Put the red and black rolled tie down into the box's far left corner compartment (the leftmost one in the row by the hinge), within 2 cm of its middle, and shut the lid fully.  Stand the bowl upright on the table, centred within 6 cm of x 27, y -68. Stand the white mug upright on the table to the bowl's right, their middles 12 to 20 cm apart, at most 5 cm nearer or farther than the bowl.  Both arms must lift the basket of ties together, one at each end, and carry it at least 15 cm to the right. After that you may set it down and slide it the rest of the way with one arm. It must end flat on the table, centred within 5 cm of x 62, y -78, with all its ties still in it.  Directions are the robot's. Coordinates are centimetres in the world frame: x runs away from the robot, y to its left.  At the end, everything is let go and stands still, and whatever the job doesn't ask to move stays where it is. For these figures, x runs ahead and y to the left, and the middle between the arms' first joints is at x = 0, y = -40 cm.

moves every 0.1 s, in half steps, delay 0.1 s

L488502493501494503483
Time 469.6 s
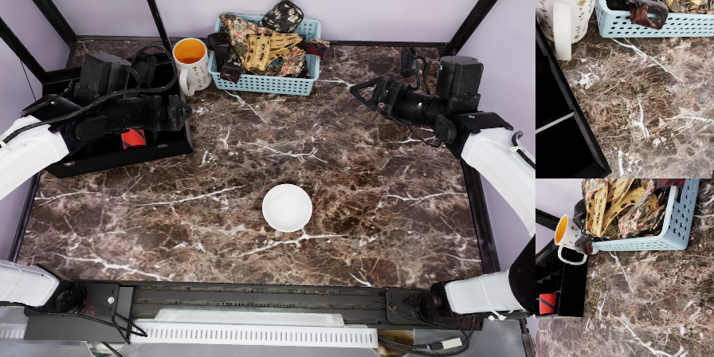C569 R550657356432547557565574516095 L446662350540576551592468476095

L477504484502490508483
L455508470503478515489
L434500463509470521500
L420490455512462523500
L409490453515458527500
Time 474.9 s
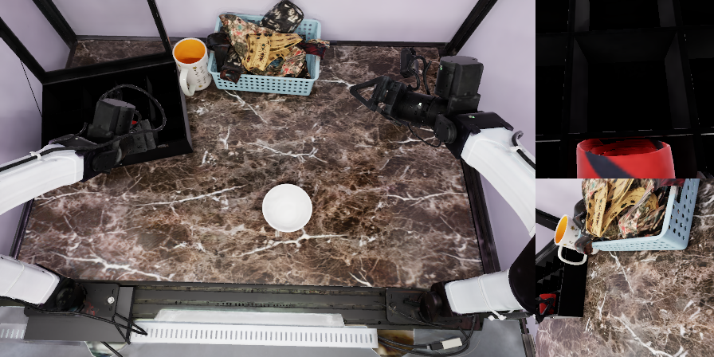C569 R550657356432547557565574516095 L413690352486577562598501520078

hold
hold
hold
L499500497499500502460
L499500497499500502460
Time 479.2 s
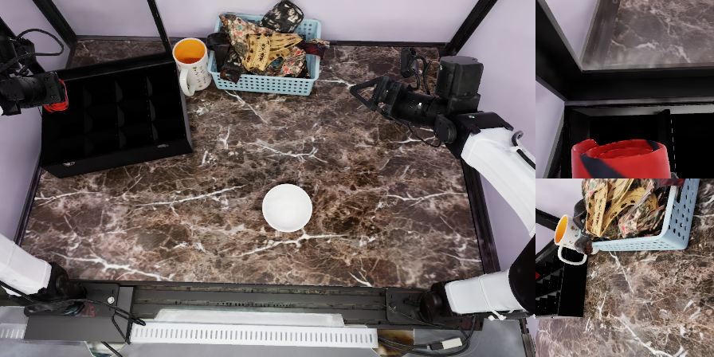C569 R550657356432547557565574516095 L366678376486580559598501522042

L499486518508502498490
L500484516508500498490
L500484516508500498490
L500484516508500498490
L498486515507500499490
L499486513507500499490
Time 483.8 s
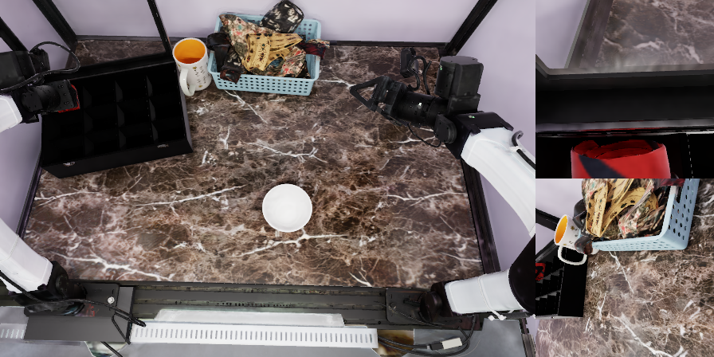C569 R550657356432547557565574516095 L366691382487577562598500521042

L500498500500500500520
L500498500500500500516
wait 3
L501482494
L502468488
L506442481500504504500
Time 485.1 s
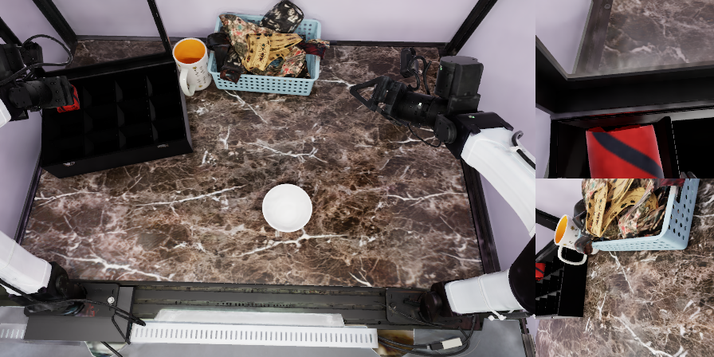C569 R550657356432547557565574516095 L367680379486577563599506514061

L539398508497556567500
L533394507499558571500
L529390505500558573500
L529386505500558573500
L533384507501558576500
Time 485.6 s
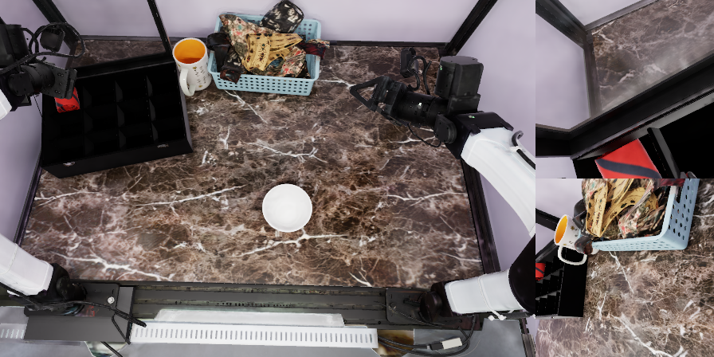C569 R550657356432547557565574516095 L375667381483572567590539481061

L533384507501558576500
L532388504499558575500
L530388503500558573500
L530392501499554571500
L529396498501552567500
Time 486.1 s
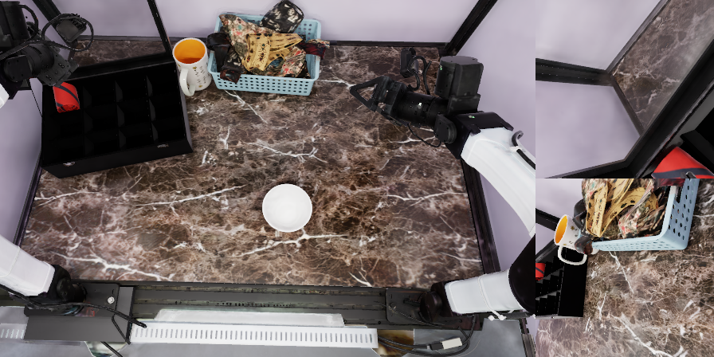C569 R550657356432547557565574516095 L381653385482566573557567453061

L528406495501546560500
L525414493500540553500
L518426492501530542500
L514434492502522533500
L509450489502514524500
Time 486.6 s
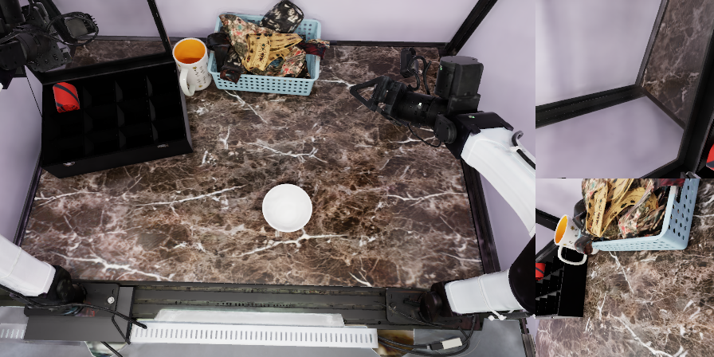C569 R550657356432547557565574516095 L385643386484561577523578442061

L506458490502508517500
L506462490503504511500
L506462490504502509500
L505462491505502507500
L505462491505502507500
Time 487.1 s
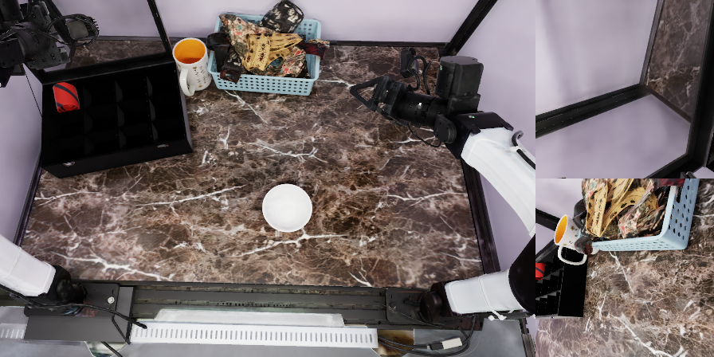C569 R550657356432547557565574516095 L386642386484562577516579440061

L504464493506500506500
L502470492505500503500
L498482495
L498494496
L497504501
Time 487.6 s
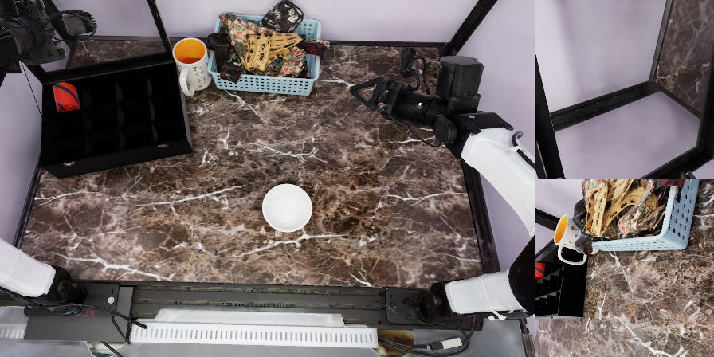C569 R550657356433547557565574516095 L387636385483559579513581443061

L499508502
L499508502
L501506503
L501506503
L501506503
L501506503
L501506503
L501506503
L498496515
L496484528502500501500
L492472546
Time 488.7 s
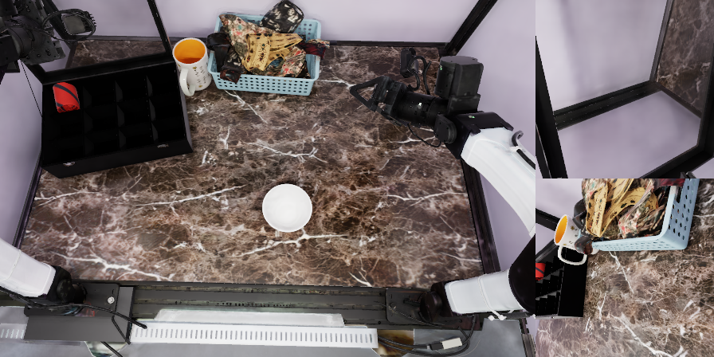C569 R550657356433547557565574516095 L387635385483558580513581443061

L492476555
L486494561
L482510561492500502500
L479530557488500500500
L477538556488500500500
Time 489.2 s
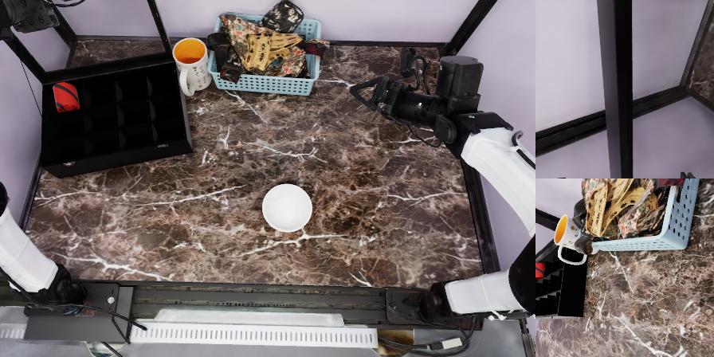C569 R550657356433547557565574516095 L386626397483554583512584448061

L482552545485502498500
L486562533482502499500
L492570514479502497500
L496570502479502497500
L501556478480502495500
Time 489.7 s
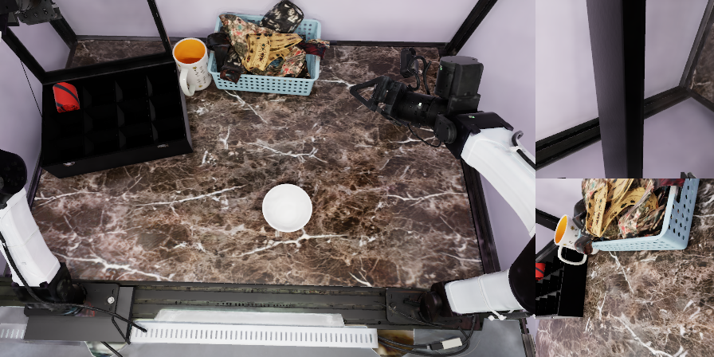C569 R550657356433547557565574516095 L383631405482558579513581443061

L504542461484502496500
L508534440484502496500
L514506423490502494500
L518506407487502495500
L519508405490502494500
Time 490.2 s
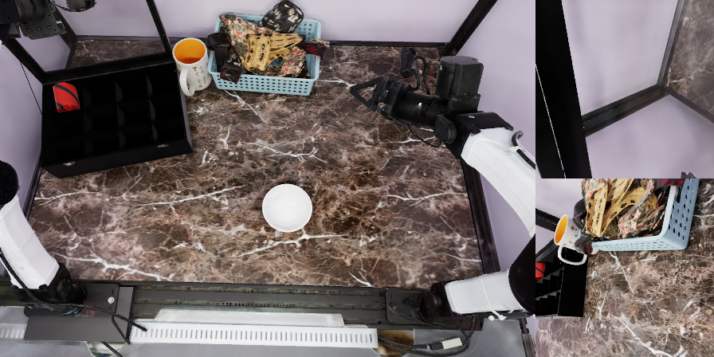C569 R550657356433547557565574516095 L384636398483564575512577437061

L518512407493500496500
L517514413496498495500
L518514423502498497500
L517510434508498498500
L514508439513498501500
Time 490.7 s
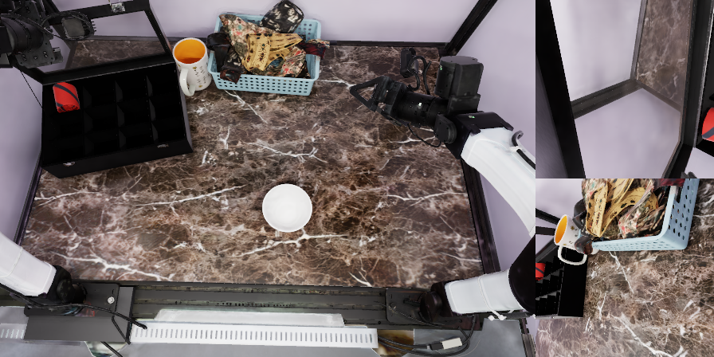C569 R550657356433547557565574516095 L387638380485568572512574433061

L511500444518496501500
L511498449522496501500
L509502452525496500500
L508498461530496501500
L506498464532494500500
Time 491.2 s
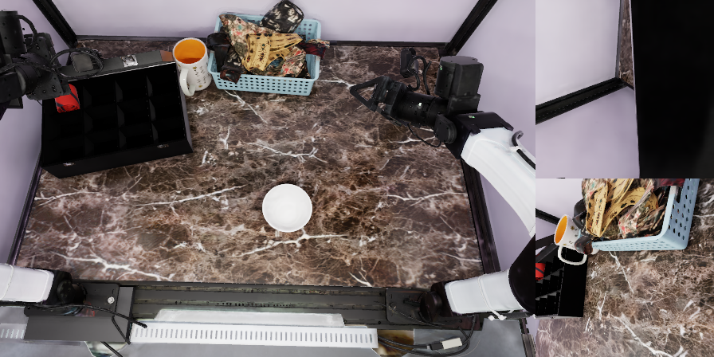C569 R550657356433547557565574516095 L390644367484566574510576435062

L505502471534494501500
L505506475534494501500
L503508479532494500500
L504506481532494500500
L503506483532494500500
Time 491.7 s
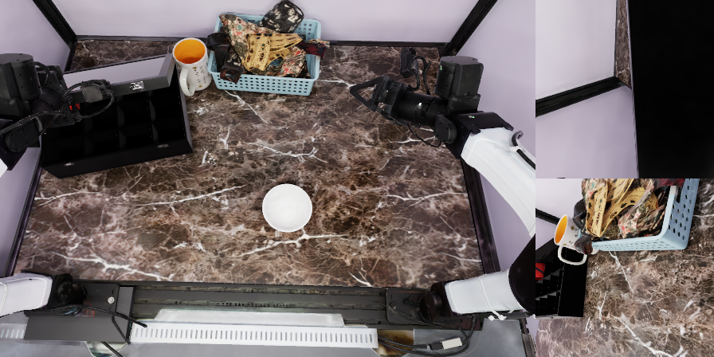C569 R550657356433547557565574516095 L392651358483558580509581442062

L503510483531494499500
L502510485528496500500
L501508487529496498500
L501508489526496499500
L501508489526494499500
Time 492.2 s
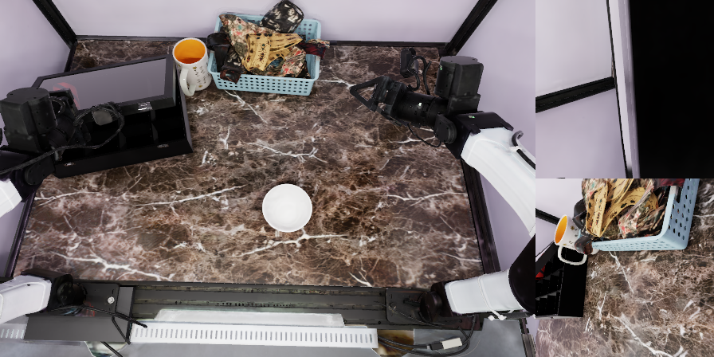C569 R550657356433547557565574516095 L394660352483552583507585448062

L500510491523494499500
L500512491523494497500
L500512491521496496500
L500514491519496495500
L499514493516496495500
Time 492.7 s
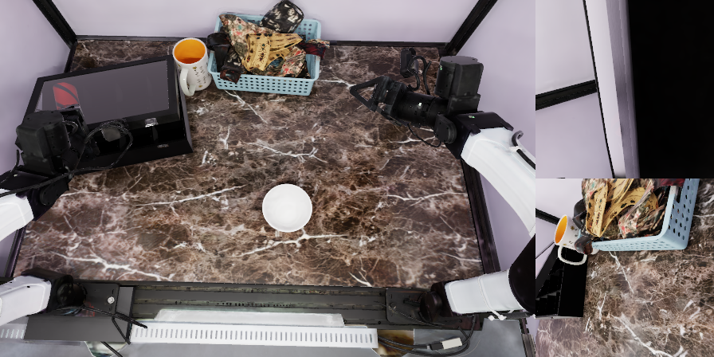C569 R550657356433547557565574516095 L394669348482550585506587450062

L499516493515494494500
L498516495512494495500
L498520496512494495500
L499526497509494496500
L500534496507494495500
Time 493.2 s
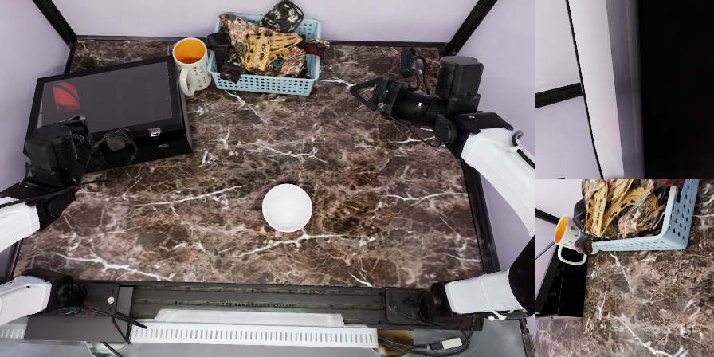C569 R550657356433547557565574516095 L395674346482549585507587451062

L501526482509496496500
L504516468513496498500
L506502457515496497500
L508486454520494497500
L504490452517494498500
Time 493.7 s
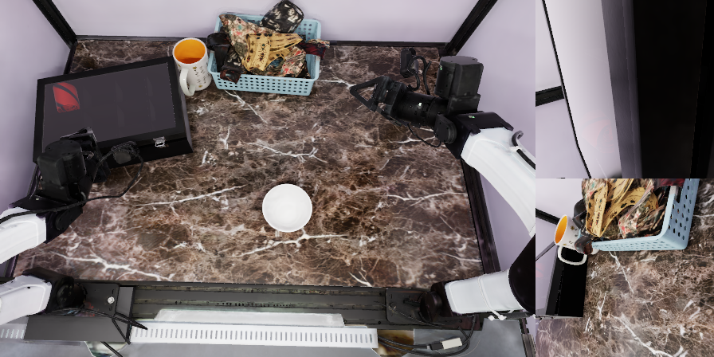C569 R550657356433547557565574516095 L396680340483548586506587452061

L502496455514494499500
L495496472511492497500
L490502481506492497500
L488512489501492498500
L488516489500494500500
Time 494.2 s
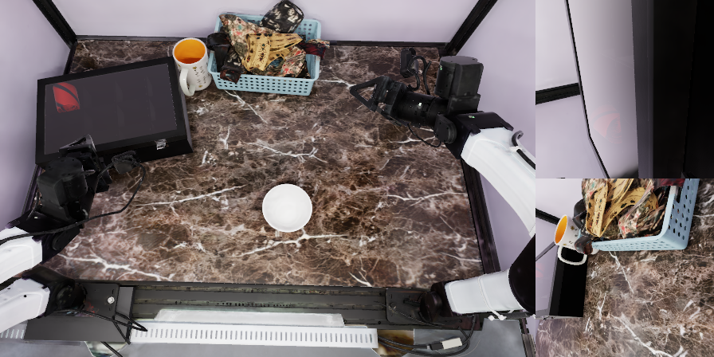C569 R550657356433547557565574516095 L398677335483542589507591459062

L490518490
L490518490
L493514492
L497504498
L500500500
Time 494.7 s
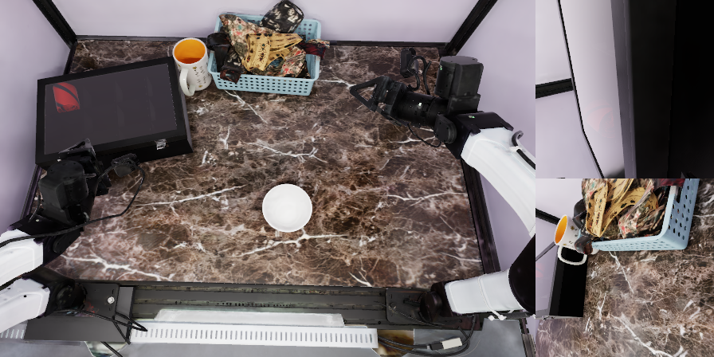C569 R550657356433547557565574516095 L397679334481542589507591458062

hold
hold
hold
hold
L499488497498500499471
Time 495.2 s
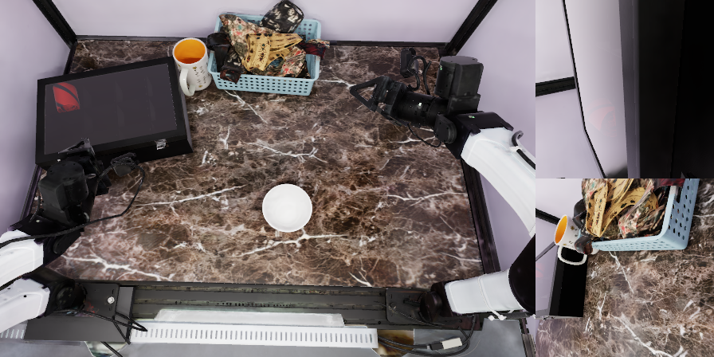C569 R550657356433547557565574516095 L397679334481541589508591459062

L501474494498500499471
L502452492498500499481
L506430494
L516422516495496488500
L523430532489492478500
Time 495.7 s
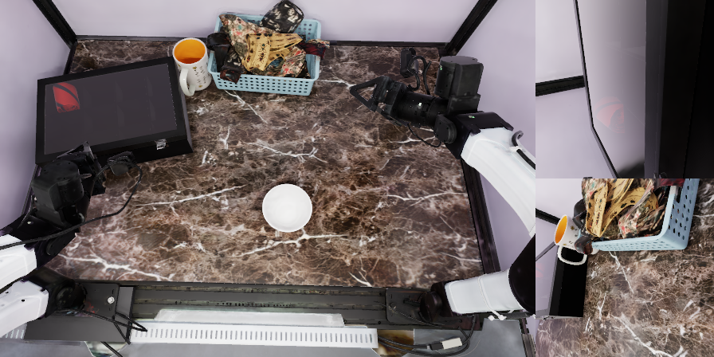C569 R550657356433547557565574516095 L398672333482541590510591461032

L537456560481486464500
L548478578474484453500
L558490592471482442500
L564488598473482434500
L566486599474480428500
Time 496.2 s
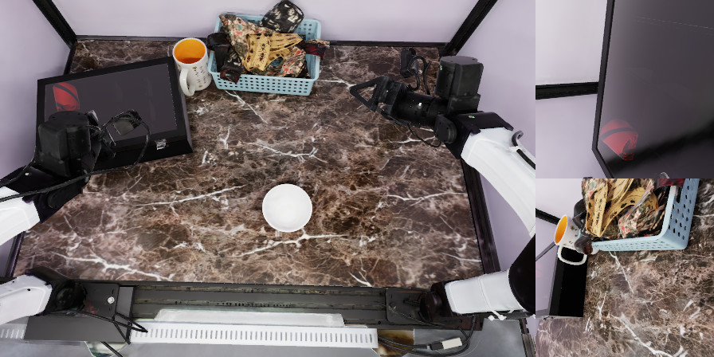C569 R550657356433547557565574516095 L406663348484552584533583455032

L563490600475478426500
L564498598473478425500
L565504596472480424500
L565510596470480423500
L565512596470480423500
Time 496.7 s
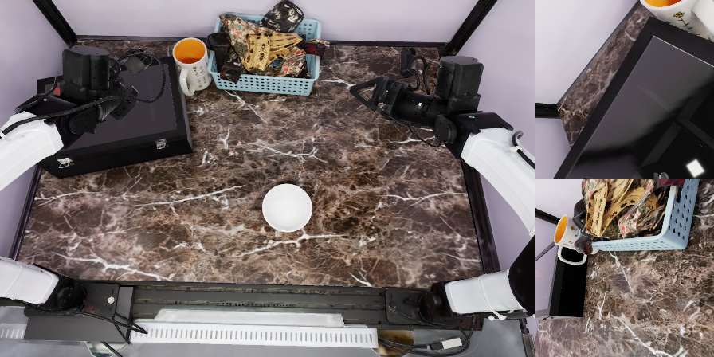C569 R550657356433547557565574516095 L419661371497565576569556455032

L563512591471480426500
L563514584470482430500
L556510568473484439500
L546506556476488445500
L533504535481490457500
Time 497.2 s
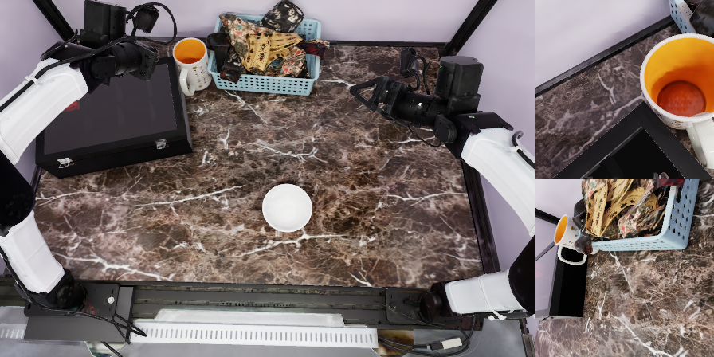C569 R550657356433547557565574516095 L430664391513572568590520462032

L523500524483494465500
L513496510488498477500
L507492504491500483500
L501492498493502489500
L499490497495502493500
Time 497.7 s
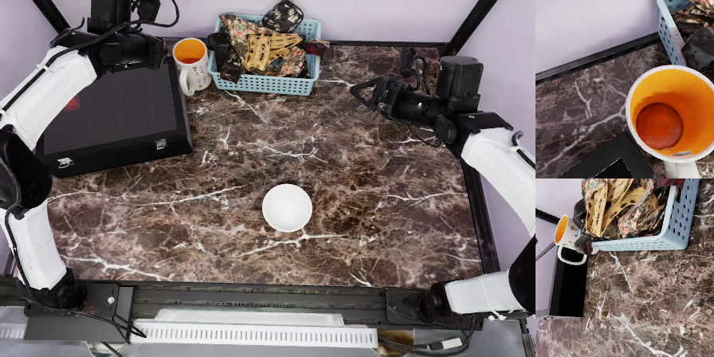C569 R550657356433547557565574516095 L434665396521573565594503466032

L498490499497504494500
L497490501496504495500
L497490501
L497492501
L500502496
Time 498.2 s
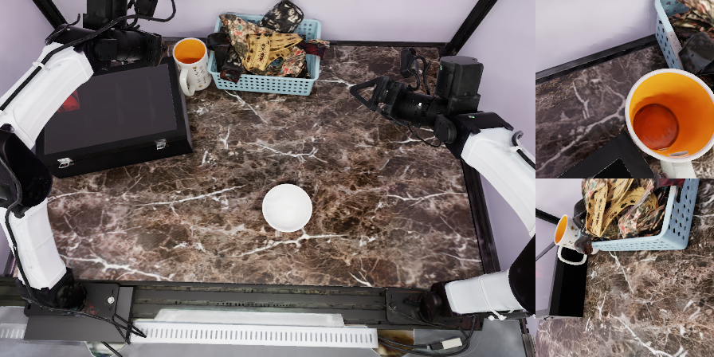C569 R550657356433547557565574516095 L434663396523573564594500465032

L503506495
L501504498
hold
hold
hold
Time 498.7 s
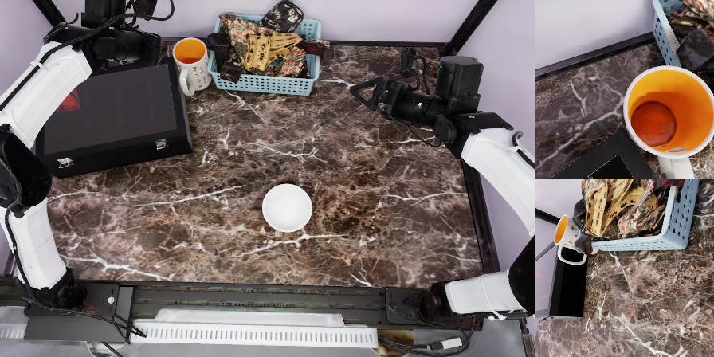C569 R550657356433547557565574516095 L434664396524574562594499465032

L507508513
L511516525
L516522537
L520524541
L521520540
L522516538
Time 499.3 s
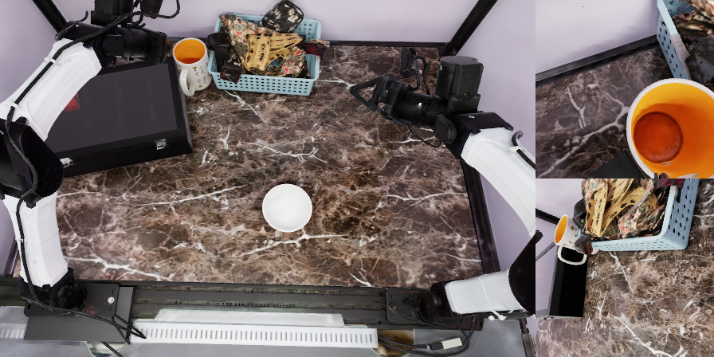C569 R550657356433547557565574516095 L436668402524574562594499465032

L521514532
L518514529
L516514525
L517514523
L519516520
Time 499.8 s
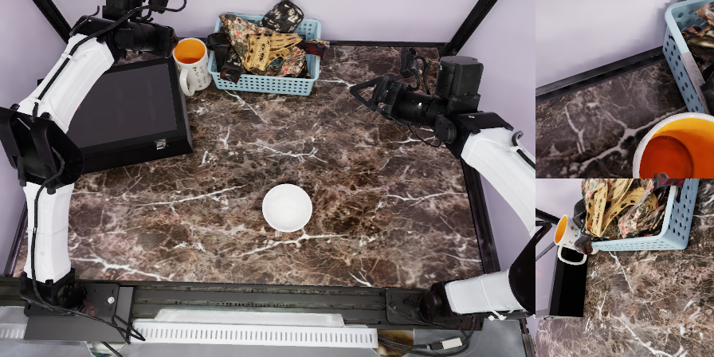C569 R550657356433547557565574516095 L438672410524574563594499465032

L520518518
L517528514
L515536513
L514536508
L512532507
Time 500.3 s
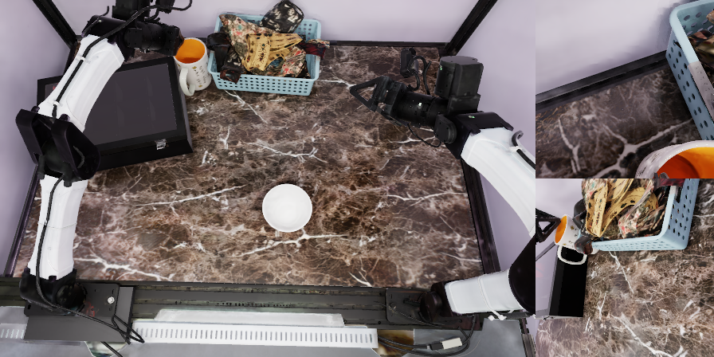C569 R550657356433547557565574516095 L440676414525574563594499465032

L510526503
L507524504
L506524501
L506522501
L503514502
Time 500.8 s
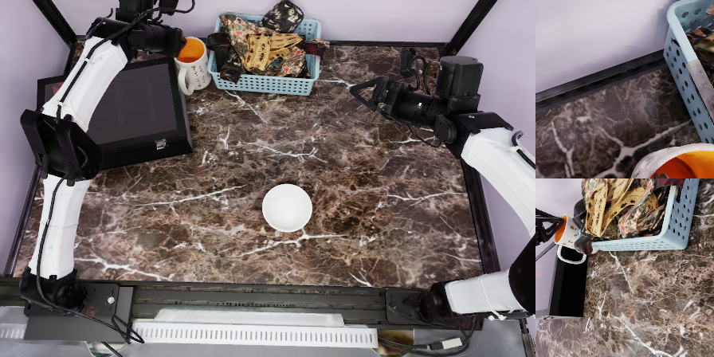C569 R550657356433547557565574516095 L441679414525574562593498464032

L503510502
L501504503
hold
hold
hold
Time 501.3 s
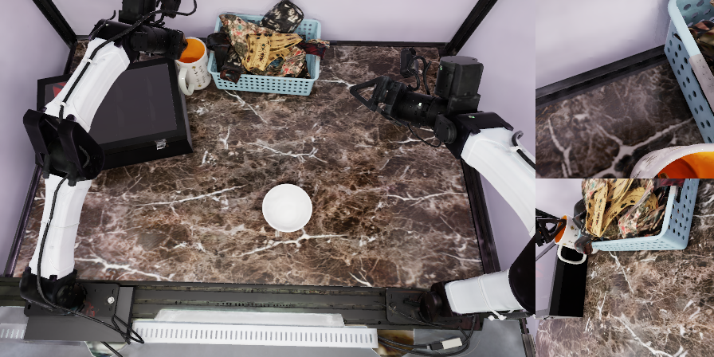C569 R550657356433547557565574516095 L441680414525575562593499464032

hold
hold
hold
hold
hold
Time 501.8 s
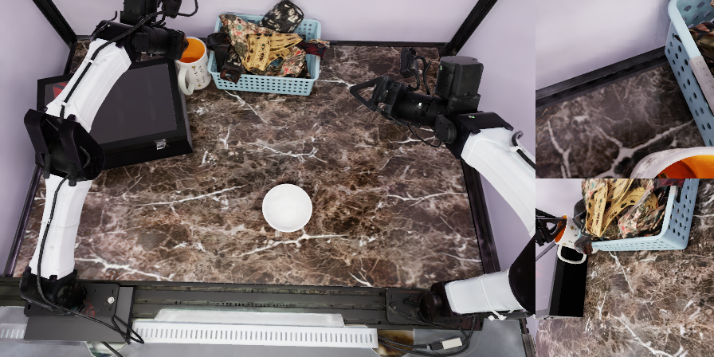C569 R550657356433547557565574516095 L442681415524574562593499465032

hold
hold
L500496500502500501468
L501498498502500501468
L498496499502500501483
L498498496500500500488
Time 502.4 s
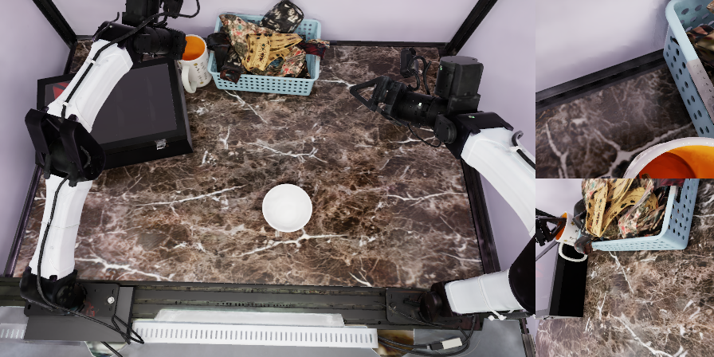C569 R550657356433547557565574516095 L442681415524574563594500465013

L498498496498500499488
L498498496498500499488
L497480494501500498490
L498462492504502498490
L496434486509502496490
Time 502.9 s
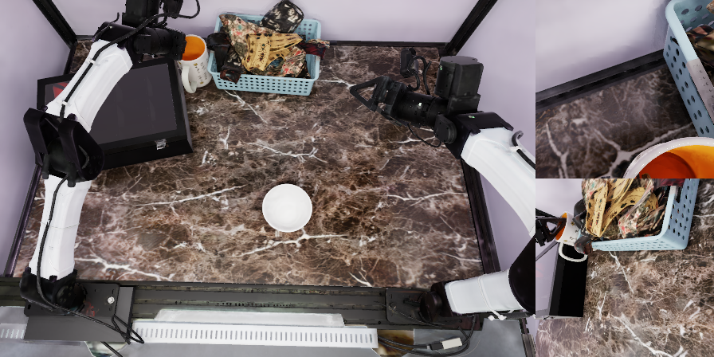C569 R550657356433547557565574516095 L442681415524573564594500465013

L495406484512502495490
L493368480520500493490
L495328484528500491490
L492328493531500490490
L492334507532498488490
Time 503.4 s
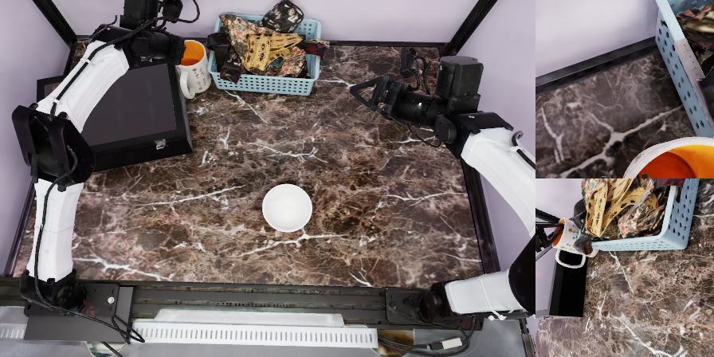C569 R550657356433547557565574516095 L442678409524575561593499464013

L492358514531498490490
L491342508532498488490
L493356508531500490490
L490316501537500487490
L490318501537500487490
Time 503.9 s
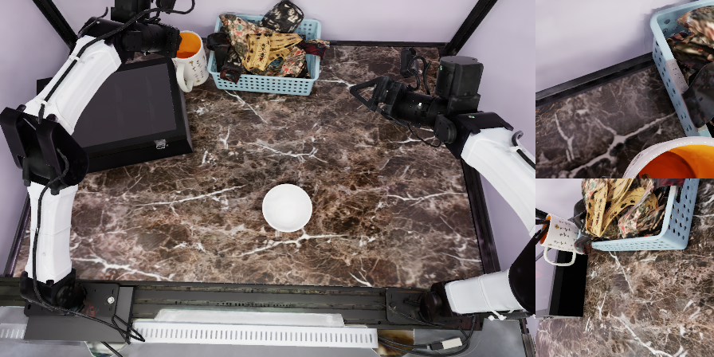C569 R550657356433547557565574516095 L442671409525572564593500464013

L491328504535500487490
L493352508532500488490
L503352486532502488490
L511334465534506489490
L512336466534506489490
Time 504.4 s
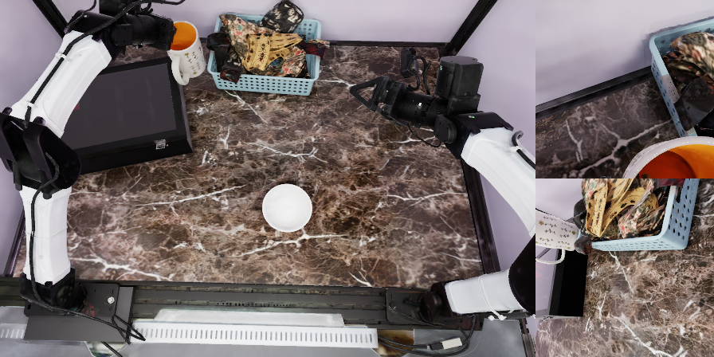C569 R550657356433547557565574516095 L441662407526569567593500464013

L511338481535506487490
L506356501535504487490
L519390483528508491490
L533412459523512492490
L549416438520516493490
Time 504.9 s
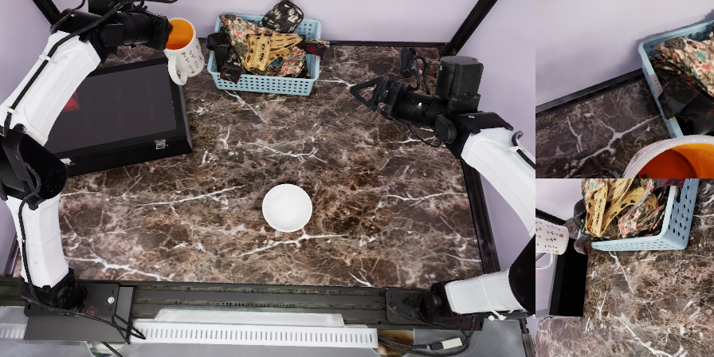C569 R550657356433547557565574516095 L441656401527568568593500462012

L559408432522520494490
L561402440523520492490
L572408453524520490490
L580414465524520490490
L588422467522520489490
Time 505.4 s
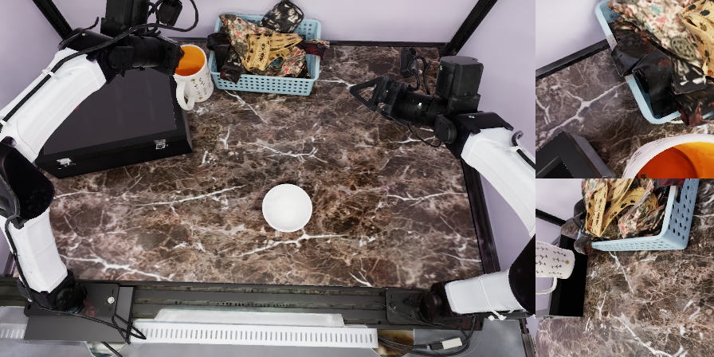C569 R550657356433547557565574516095 L449659387530574561589501454012

L574422480522516489490
L575426481520516488490
L578432484518514489490
L589442481515516490490
L572444490515512490490
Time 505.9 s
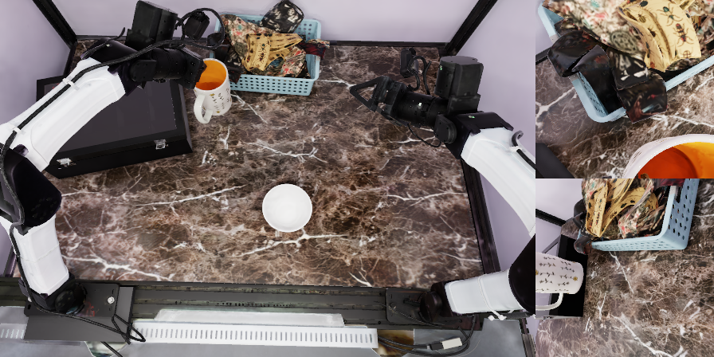C569 R550657356433547557565574516095 L462661379535575556583502445012

L584454490513514489490
L589464493510516490490
L597472491508516491490
L583468496508514491490
L586470491506514490490
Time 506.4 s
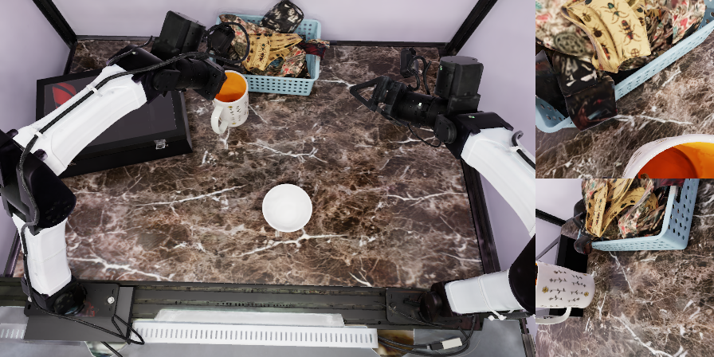C569 R550657356433547557565574516095 L475665373538577551578503438012

L588468487506514490490
L598470484506516490490
L584466490507512488490
L585478484504514489490
L582486484501512489490
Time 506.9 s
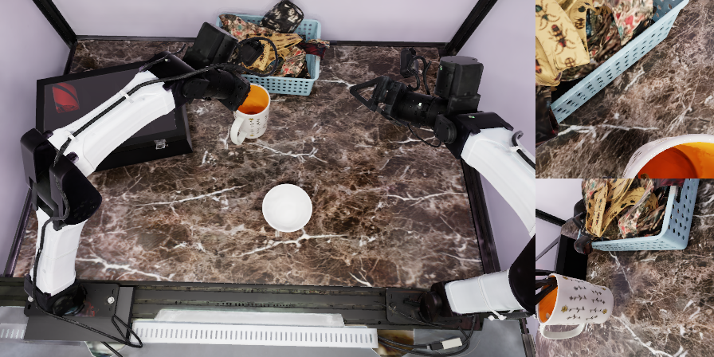C569 R550657356433547557565574516095 L487670368540580545572503431012

L578486489502512488490
L563494499505508487490
L548500497505506487490
L537488503506504485490
L532492509507502483490
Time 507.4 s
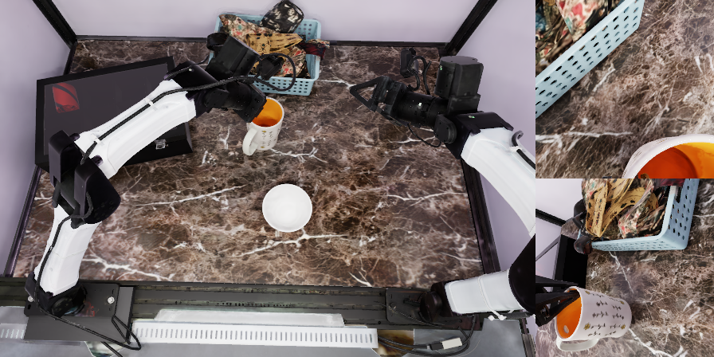C569 R550657356433547557565574516095 L495677364540582540569502427012

L532490513510502483490
L533486514511502481490
L533480514511502481490
L527480509507502483490
L523486504504502489490
